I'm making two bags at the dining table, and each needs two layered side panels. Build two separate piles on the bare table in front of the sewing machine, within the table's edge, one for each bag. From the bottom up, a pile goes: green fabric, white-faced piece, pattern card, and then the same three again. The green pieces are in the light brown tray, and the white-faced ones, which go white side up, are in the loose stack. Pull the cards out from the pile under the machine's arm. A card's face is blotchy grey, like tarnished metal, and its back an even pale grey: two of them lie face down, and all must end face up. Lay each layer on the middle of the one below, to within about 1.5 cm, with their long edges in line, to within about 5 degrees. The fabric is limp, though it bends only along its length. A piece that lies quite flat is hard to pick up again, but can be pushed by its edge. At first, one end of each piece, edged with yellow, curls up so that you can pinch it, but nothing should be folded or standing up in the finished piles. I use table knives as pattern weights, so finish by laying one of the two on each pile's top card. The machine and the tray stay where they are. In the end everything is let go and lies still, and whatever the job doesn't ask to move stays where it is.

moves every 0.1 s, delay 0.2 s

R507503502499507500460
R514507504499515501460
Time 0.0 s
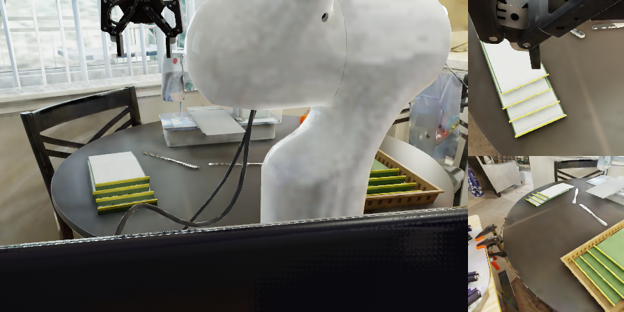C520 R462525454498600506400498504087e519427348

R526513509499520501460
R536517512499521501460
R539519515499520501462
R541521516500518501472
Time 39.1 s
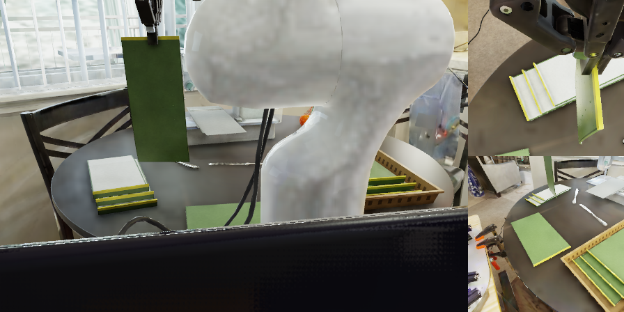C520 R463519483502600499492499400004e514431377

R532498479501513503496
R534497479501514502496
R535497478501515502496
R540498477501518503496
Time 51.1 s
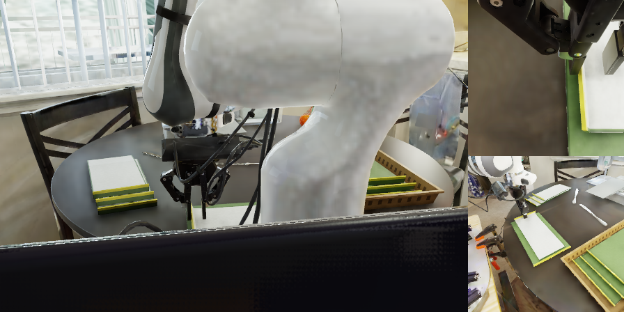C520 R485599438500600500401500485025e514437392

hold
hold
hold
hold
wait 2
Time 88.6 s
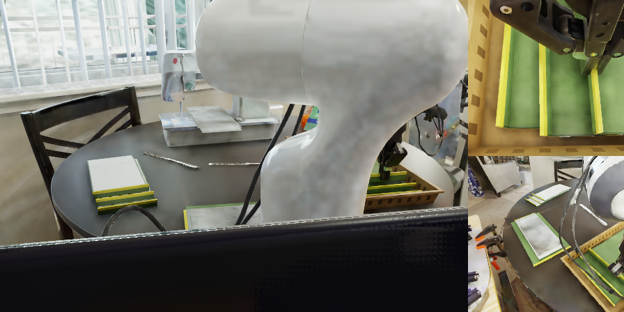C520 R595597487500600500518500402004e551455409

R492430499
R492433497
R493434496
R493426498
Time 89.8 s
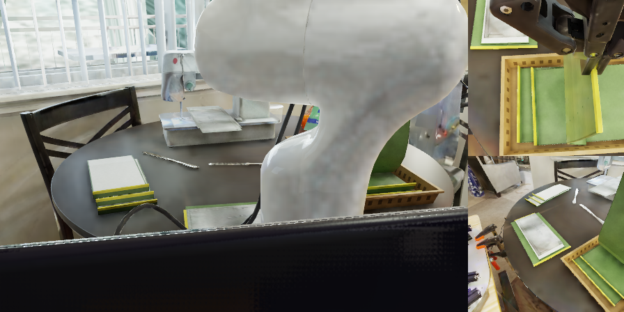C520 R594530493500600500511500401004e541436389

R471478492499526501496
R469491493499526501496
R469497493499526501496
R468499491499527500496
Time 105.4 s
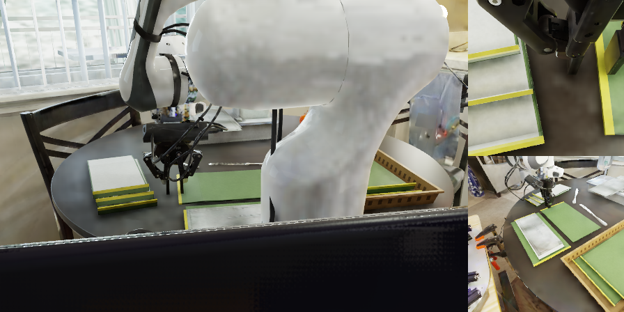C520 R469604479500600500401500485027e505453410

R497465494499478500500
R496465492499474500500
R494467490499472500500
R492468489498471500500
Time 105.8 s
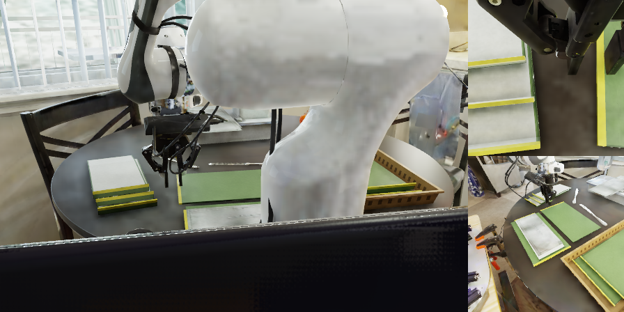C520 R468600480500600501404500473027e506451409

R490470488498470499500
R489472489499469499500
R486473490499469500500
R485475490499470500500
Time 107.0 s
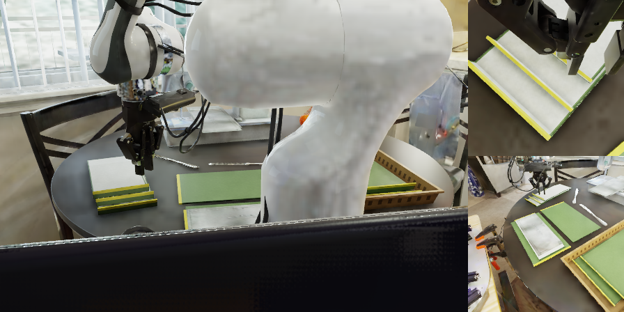C520 R452590476500600501457501410027e507448406

R484494494499470499500
R485495495498469499500
R486497495498469500500e507505507
R487498496498469500500
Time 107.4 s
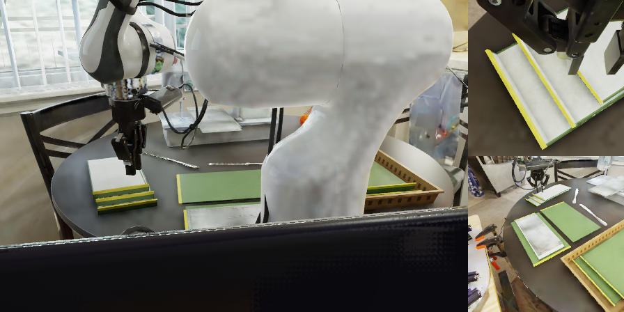C520 R447590475500600501484501401027e506449407

R490499497499470500500
R493500498499470500500
R495502498499476500500
R497503498499483500500
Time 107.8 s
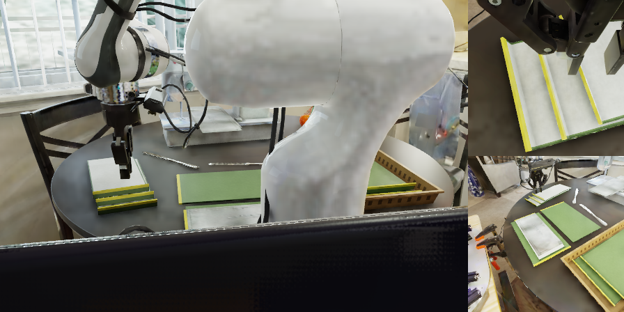C520 R443592474500600501512501401027e507451409

R498503499499488500500
R498502499499491501500
R498501500499492501500
R498501500500492501500
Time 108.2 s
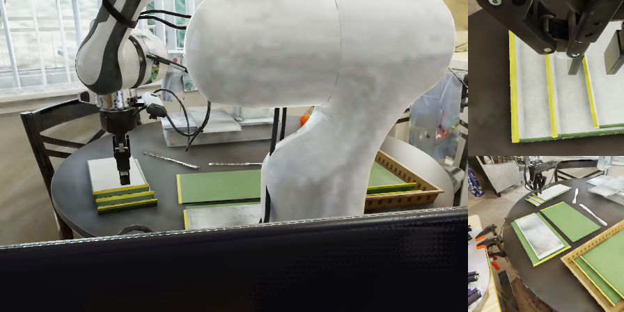C520 R442595473501600500527500404027e507454412

R498500501500493501500
R498498501500494501500
R497495501500495502500
R497493501501496502500
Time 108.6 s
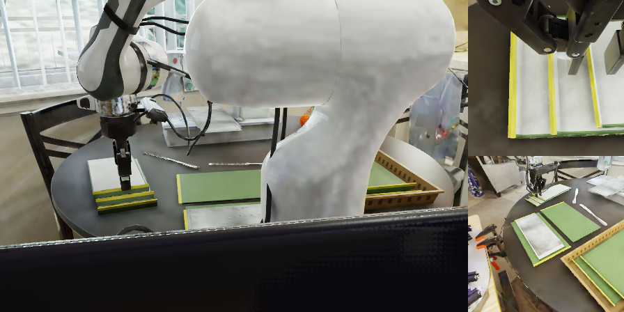C520 R442598473502600499532499405027e506456413

R498491501501496502500
R498490501501497502500
R498490501501497502500
R498490501501497502500
R498491501501497501500
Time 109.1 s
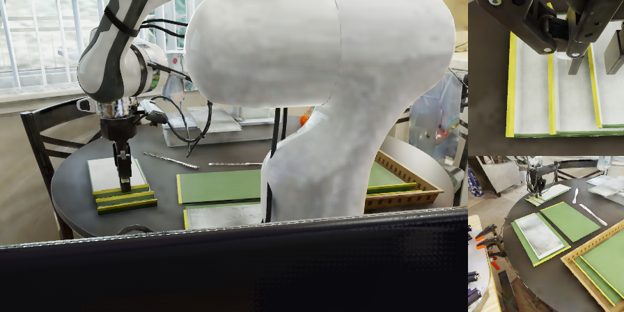C520 R442599473502600499533499406027e506457414

R500492500
R501493499
R502494498
R502497497
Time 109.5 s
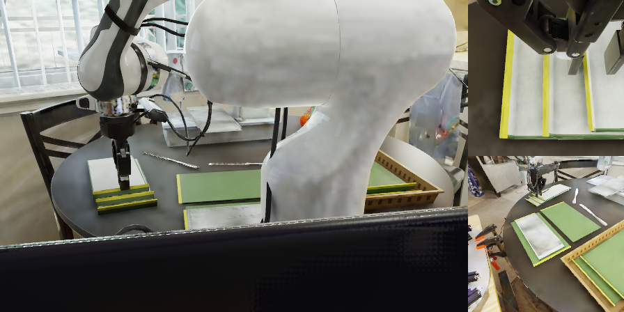C520 R441598474500600500535500406027e507456414

R503499496
R503500496
R503501497
R502500498
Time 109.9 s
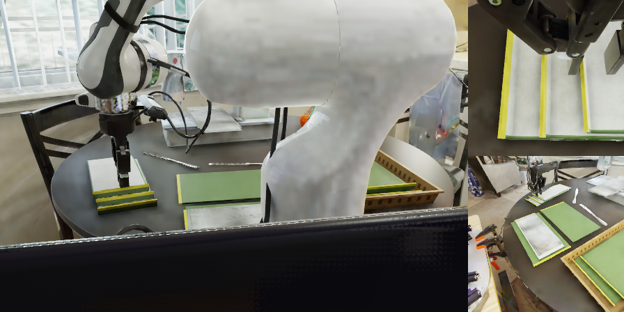C520 R441597474500600501536501407027e507456413

hold
hold
hold
hold
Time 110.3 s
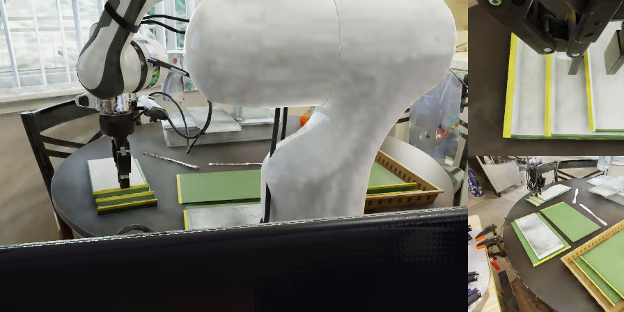C520 R442597473500600500536500407027e507455413

hold
R499507500
R498513499
R498517501
R497521503
R496519505
R494516506
R492512507
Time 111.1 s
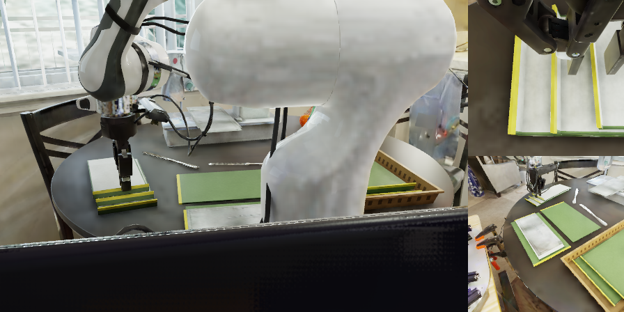C520 R443599472501600499536499407027e507456414

R491509508
R492508507
R494506505
R497504504500501501473
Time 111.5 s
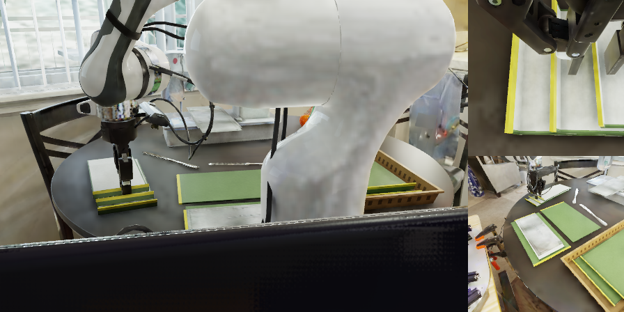C520 R442601473501600500536499407027e506457415

R499501502500501501473
R501500501500501500476
R502500498499500500486
R502500498499500500495
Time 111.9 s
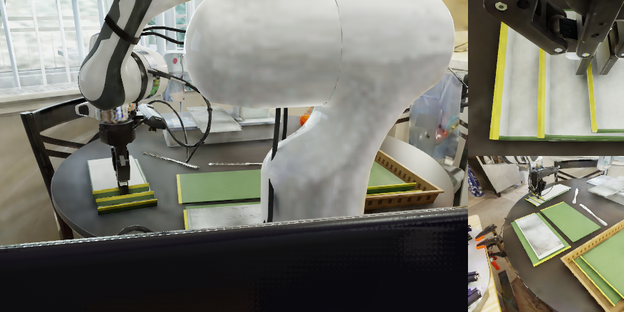C520 R441602474500600500535500407009e505459416

R502500498
R502500498
R502500498
R502500498
R502500498
R502500498
R500477501
R499454504
R498431507
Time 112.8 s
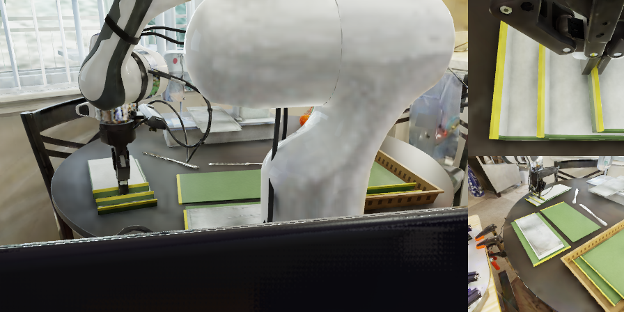C520 R441602474500600500535500406004e506458415

R497413510
R499429507
R499428504501498498496
R499428502
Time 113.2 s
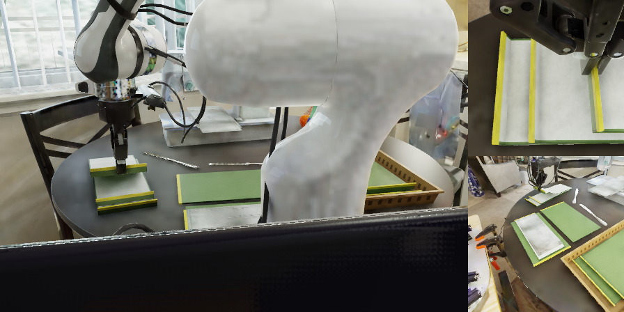C520 R440588478499600500534500406004e509453412

R498421503
R497413505
R499408502
R499407498
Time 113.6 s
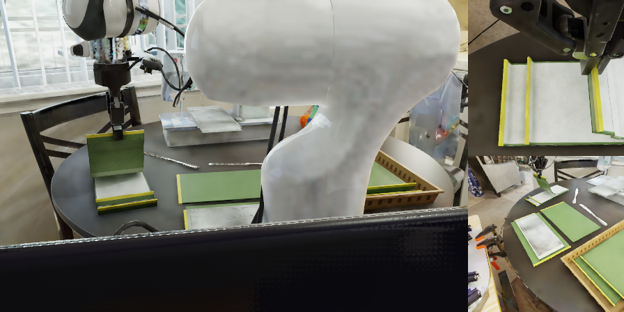C520 R439568480499600500533500406004e511446404

R501408493499500499496
R503409490499502499496
R509413490499509500496
R515416491500515500496
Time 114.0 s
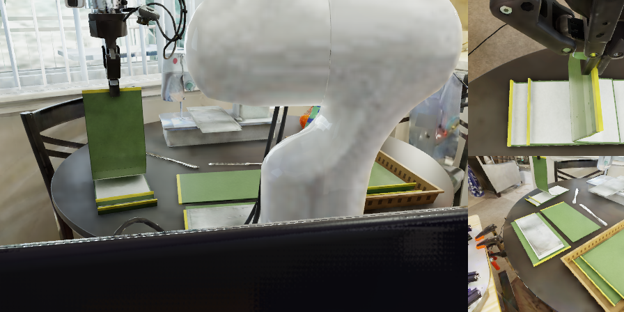C520 R439544482500600500532500405004e512439395

R527438495500520500496
R536458497500522500496
R535476498500519500496
R539487498499519500496
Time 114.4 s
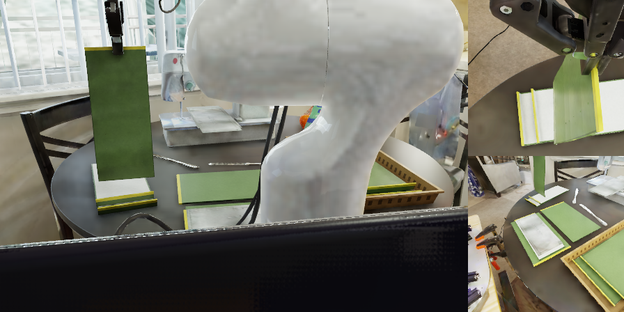C520 R444523482500600500519500402004e513434386

R542493497499520500496
R541494496500519500496
R543492496501520499496
R543491497501521499496
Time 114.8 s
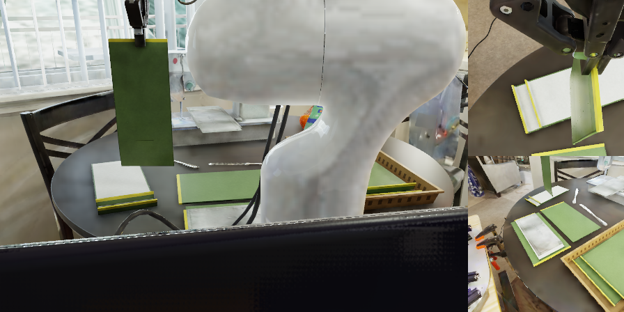C520 R456521484500600499499499400004e515432382

R540491497502520500496
R540491498502520500496
R542492499502520500496
R538492499502519500496
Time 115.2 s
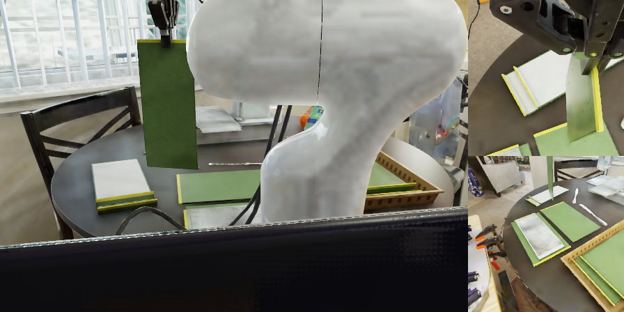C520 R470521486501600498480498402004e517431379

R539492500503520501496
R540492501503521501496
R537492501503520501496
R538492502503520501496
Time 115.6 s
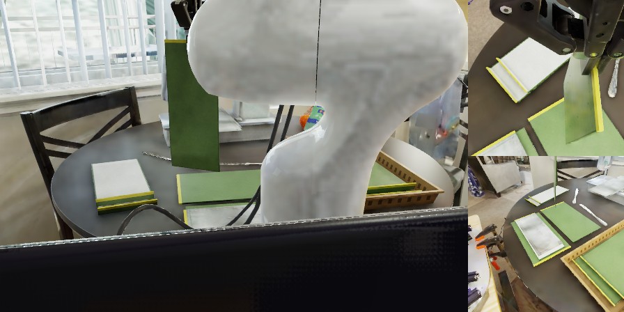C520 R484522487501600497462498408004e518430377

R539493503503520501496
R536493503504519501496
R537495504504520500496
R537495504504520500496
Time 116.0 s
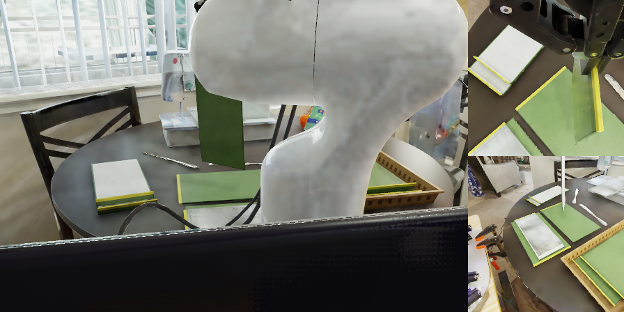C520 R497522489501600497444498417004e520430376

R535495503503519500496
R537496504503520500496
R539497505503520500496
R536498506503519500496
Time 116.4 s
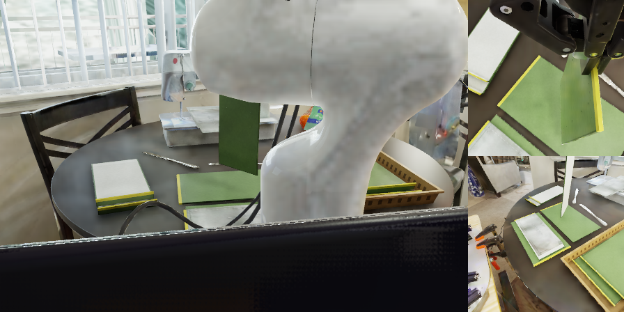C520 R510523490501600497429498429004e522429376

R537499507503519500496
R538501509503520500496
R536501510503519500496
R538502511503519500496
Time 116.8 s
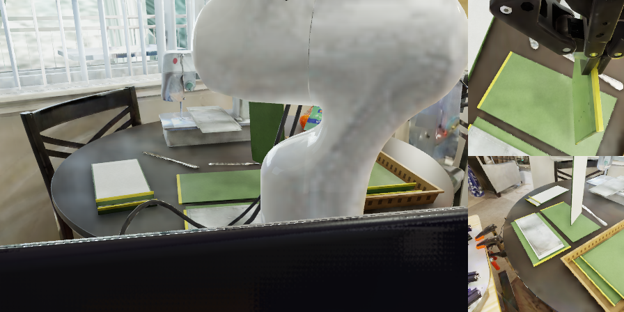C520 R523524491500600497417499444004e524430376

R537502512503519500496
R535501513503518499496
R524498512502513499496
R520496512502511499496
